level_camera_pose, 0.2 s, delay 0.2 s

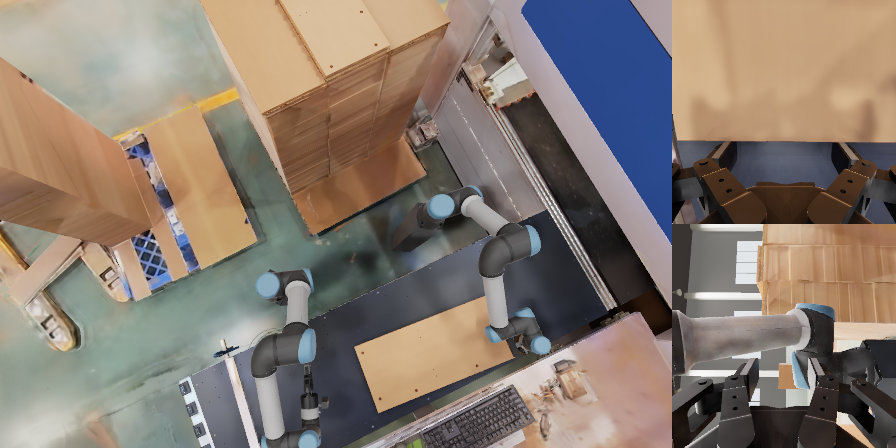R -122 1689 -280, -8 0 100, 1 100 0, 44. L 877 1926 -178, 4 100 1, -35 0 94, 85. Camera 1941, 0 98 20, 100 0 0
R469922180492500600501600500044 L719981205504600501465500594085

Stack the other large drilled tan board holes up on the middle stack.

R469922180492500600501600500045 L712981202503600501467500594085
